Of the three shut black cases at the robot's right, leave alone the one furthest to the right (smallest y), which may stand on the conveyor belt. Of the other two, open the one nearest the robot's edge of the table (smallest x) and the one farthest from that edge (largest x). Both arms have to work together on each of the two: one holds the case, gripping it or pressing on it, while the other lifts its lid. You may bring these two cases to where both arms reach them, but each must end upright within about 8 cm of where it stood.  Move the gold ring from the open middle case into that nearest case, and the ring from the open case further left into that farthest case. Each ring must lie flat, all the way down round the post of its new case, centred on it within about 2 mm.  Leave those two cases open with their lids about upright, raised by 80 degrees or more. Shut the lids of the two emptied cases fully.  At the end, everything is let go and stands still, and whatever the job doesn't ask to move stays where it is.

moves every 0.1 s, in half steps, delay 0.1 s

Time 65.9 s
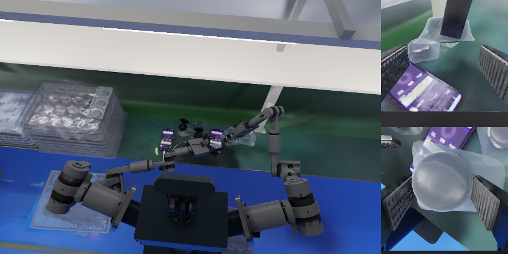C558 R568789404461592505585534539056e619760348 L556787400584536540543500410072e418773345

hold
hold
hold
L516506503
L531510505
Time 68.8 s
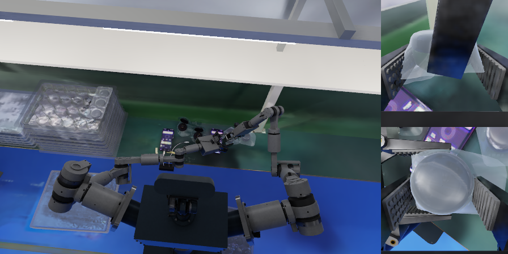C558 R568789404461592505586534539056e619760348 L570788405585535540542500409058e428765356

L500502500500500500489e497492512
R500498500500500500509 L500500500500500502489
L500500500500500500489
hold
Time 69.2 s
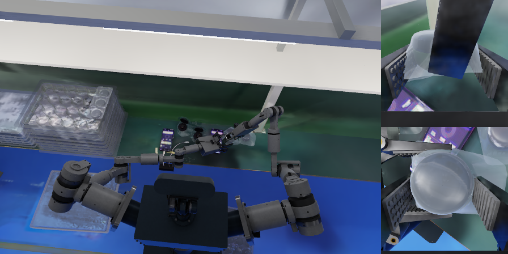C558 R568790404461592505586534539056e619760348 L570789405585535540543500410056e428764357

hold
hold
hold
hold
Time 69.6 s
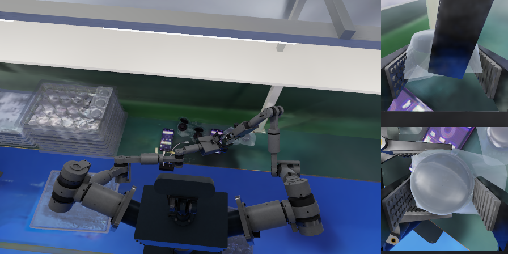C558 R568790404461592505586534539056e619760348 L570789405585535540543500410056e428764357

hold
L500500500500500500514
L500500500500500500510
L500500500500500500507
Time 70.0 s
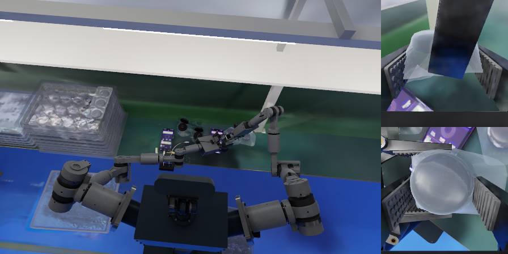C558 R568790404461592505586534539056e619760348 L570789405585535540543500410060e428764357

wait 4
L498502498
L498504498
L498506500
L498508500e497494510
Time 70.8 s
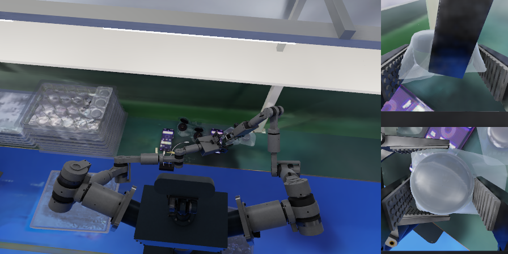C558 R568790404461592505586534539056e619760348 L570789405585534540542500409064e428764357

L498504498e497492512
hold
hold
hold
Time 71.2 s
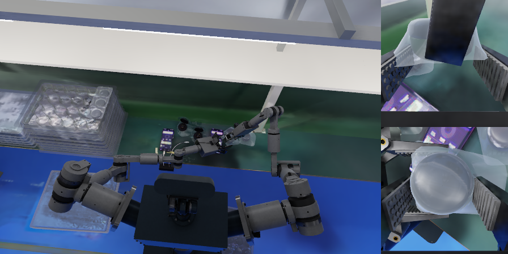C558 R568790404461592505586534539056e619760348 L569791404585535540543500409064e427763358

hold
L502498500
hold
L500498500500500500480
L500498502500500500480e499488516
L502498500500500500486e499488516
L500498502500500500489
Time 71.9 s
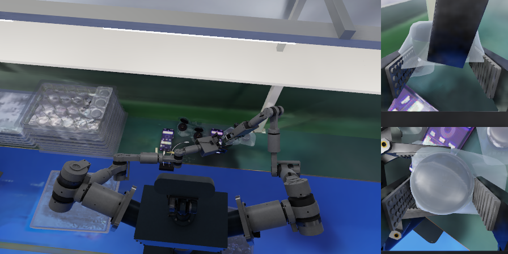C558 R568790404461592505586534539056e620760348 L569791405585535540543500410056e427763359

L500500500500500500489
L500500500500500500489
hold
R502494502
